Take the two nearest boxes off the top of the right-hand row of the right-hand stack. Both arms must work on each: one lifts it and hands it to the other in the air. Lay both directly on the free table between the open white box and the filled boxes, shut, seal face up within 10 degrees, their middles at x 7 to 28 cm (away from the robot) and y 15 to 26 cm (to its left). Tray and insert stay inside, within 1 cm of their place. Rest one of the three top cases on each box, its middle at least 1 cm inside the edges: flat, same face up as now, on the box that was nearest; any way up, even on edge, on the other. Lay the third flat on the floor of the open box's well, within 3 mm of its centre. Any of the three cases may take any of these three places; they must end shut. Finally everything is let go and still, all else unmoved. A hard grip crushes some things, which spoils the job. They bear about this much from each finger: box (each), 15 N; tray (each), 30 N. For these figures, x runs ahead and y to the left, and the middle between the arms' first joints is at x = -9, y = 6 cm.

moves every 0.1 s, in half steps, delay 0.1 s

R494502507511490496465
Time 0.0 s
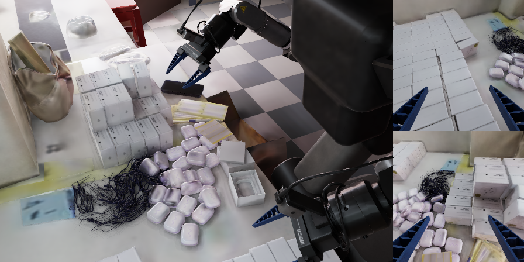C541 R484659492434559454445503584101e588643532 L532658344419558495495501600101e644640369

R489506514522478493465
R481502518528472492477e427448586
R481502520528474492495e428434588
R483506519528474492500
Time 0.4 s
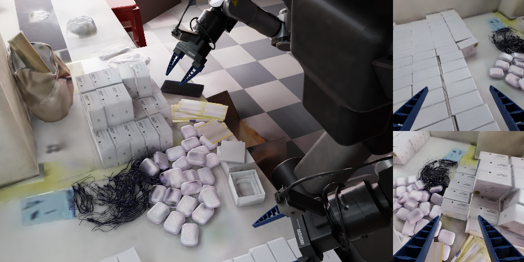C541 R481661495445571455432493573066e576635544 L532658344419558495495501600101e644640369

R483506519527472490500
R484504517527472490500e428424555
R481502518528474492500e430412552
R485506521529474490500
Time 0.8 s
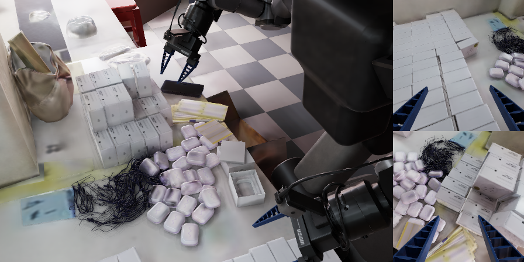C541 R479662498457581460420487559066e564624553 L532658344419558495495501600101e644640369

R483506521529474490500
R481504518528474492500e434420518
R484502517527472492500e437412514
R484504523529472490500
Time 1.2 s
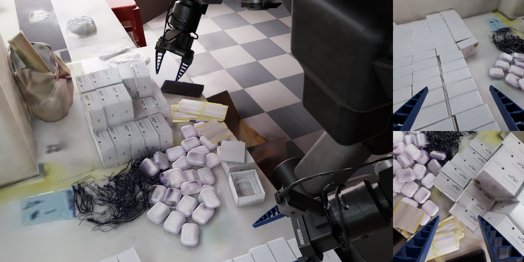C541 R476663502469590470410483539066e551610558 L532658344419558495495501600101e644640369

R483504521528474492500
R481502518527474492500e442442484
R482502516525476491500e445446481
R484498515517486496500
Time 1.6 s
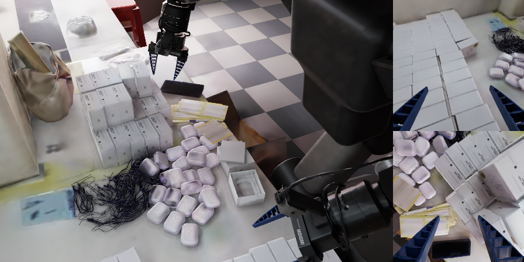C541 R473665506481597483403483517066e539599556 L532658344419558495495501600101e644640369

R490498508515486495500
R489502512518482494500e468482480
R488502509515484495500e469476483
R487498511515486497500
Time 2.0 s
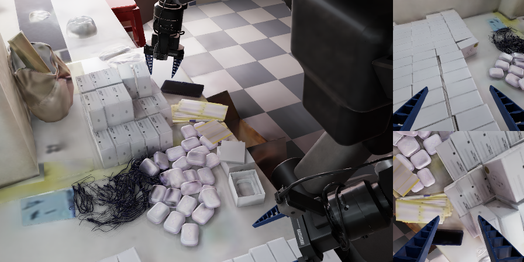C541 R471665509486599493401486504066e532595552 L532658344419558495495501600101e644640369

R489498510515486495500
R490500508515486495500
R490502506511488496500e479482485
R491502504511490496500e480474487
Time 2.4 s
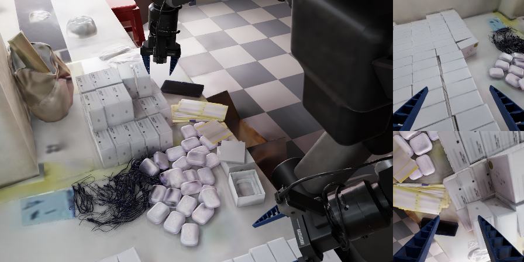C541 R469665511489599502401490493066e528594549 L532658344419558495495501600101e644640369

R489498510513490497500
R490498508511488498500
R492500506509490498500
R494502507511490496500e485484486
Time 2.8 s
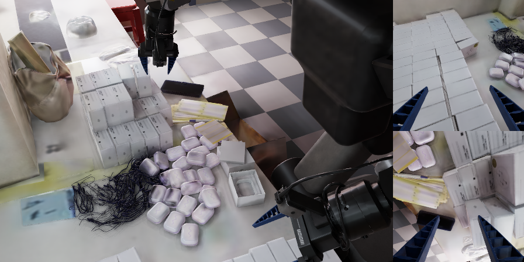C541 R468665513491599509401492485066e524591546 L532658344419558495495501600101e644640369

R497502503507494497500e488476489
R495498505507494497500
R492498508511492498500
R492500506511490496500
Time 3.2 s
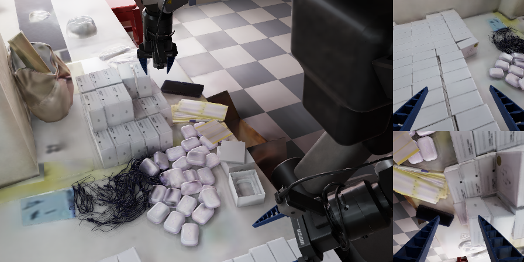C541 R467666514492599515402496479066e522589544 L532658344419558495495501600101e644640369

R494502507511488496500e485484484
R492500508511490496500
R493498504507494497500
hold
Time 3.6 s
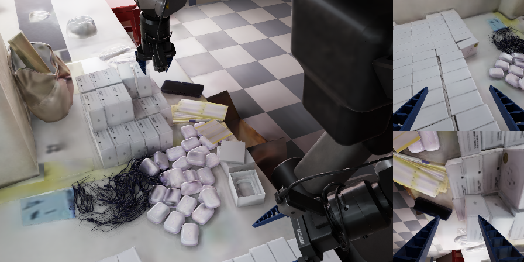C541 R465666515494597521404500472066e519588541 L532658344419558495495501600101e644640369

hold
hold
hold
R503512503
R503524503500496500500
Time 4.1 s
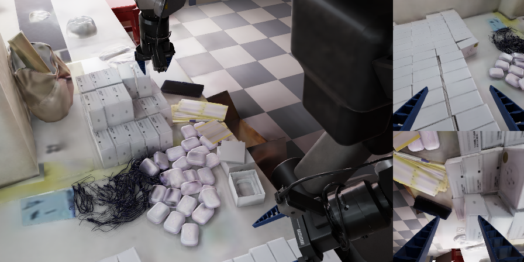C541 R465666515494597522404500471066e519587540 L532658344419558495495501600101e644640369

R505532505
R505522503e501486502
R503522503e498484500
R497522503
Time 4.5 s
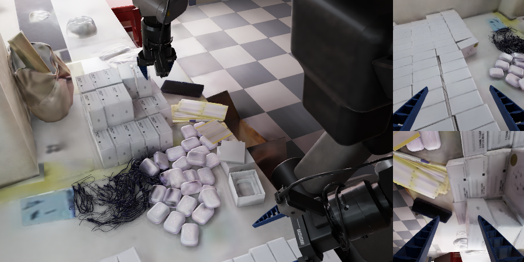C541 R466671516494597521405501470066e519588541 L532658344419558495495501600101e644640369

R498524501
R504514509
R508506518
R511500525e511474515
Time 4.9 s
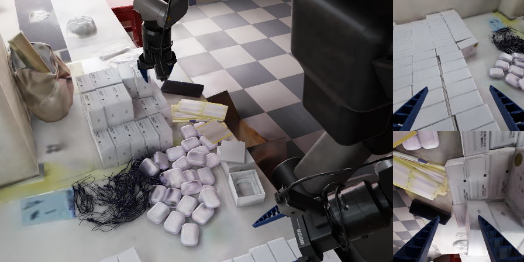C541 R467675517493597522405500470066e519587541 L532658344419558495495501600101e644640369

R511500523e511472515
R507496522
R510498521
R511500521
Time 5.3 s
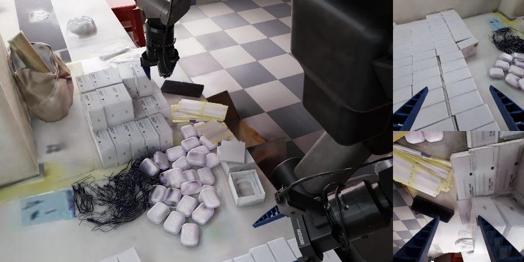C541 R468674521493597522405500470066e521583543 L532658344419558495495501600101e644640369

R511502523
R507502514
R505496503
R505490495
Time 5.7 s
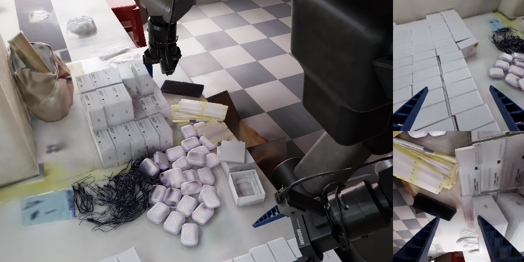C541 R470674524493597522405500470066e523582545 L532658344419558495495501600101e644640369

R503462495500500502490
R499436494500500502490e509462504
R495452495500500502494e506470501
R494482499
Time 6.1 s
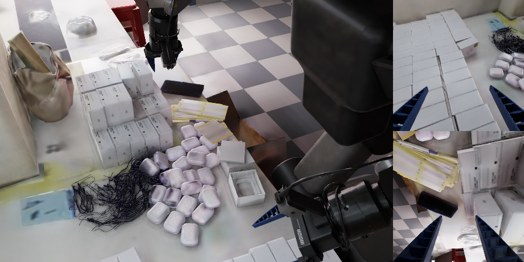C541 R471667523493597522405500470057e524578546 L532658344419558495495501600101e644640369

hold
hold
R492500500500498500500e499502498
R467500501500492500500e488508489
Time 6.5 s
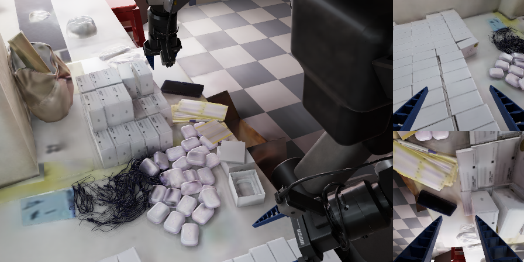C541 R470666523493597522405500469057e523578545 L532658344419558495495501600101e644640369

R441500499500486500500e477516476
R429498498498484501500e470518468
R435498497498486501500e472518469
R456498496500492502500e481512477
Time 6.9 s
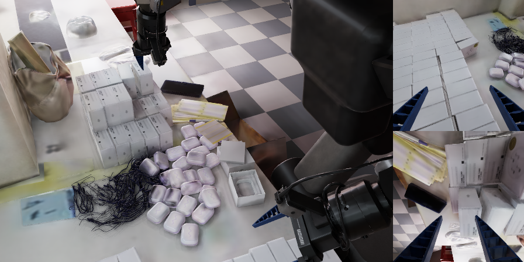C541 R459666523491597521409500459057e520580541 L532658344419558495495501600101e644640369

R481500495e489506487
R494500499
hold
hold
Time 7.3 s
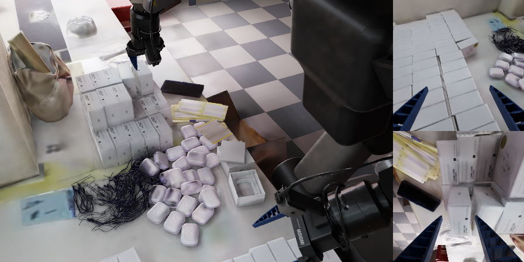C541 R456666523490597520410500457057e518581539 L532658344419558495495501600101e644640369

hold
R495510505
R494522507
R499520506
R501520504
R500524502
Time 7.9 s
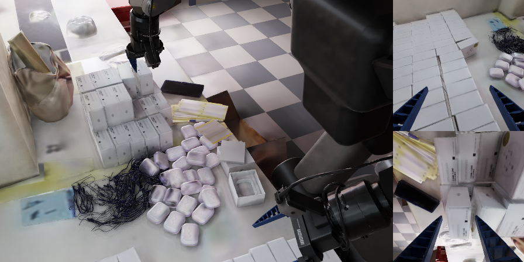C541 R455669524490597520410499457057e517583538 L532658344419558495495501600101e644640369

R503532503
R505532505e496500493
R503522505e496494493
R501516504
